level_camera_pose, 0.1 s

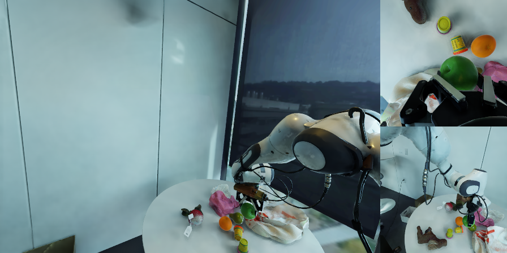R 364 561 765, 3 100 2, -76 1 64, 76. Camera 702, 1 15 99, 100 -8 0
R591640441503600502424501564076

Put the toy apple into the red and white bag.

R600637443501600500422501562036
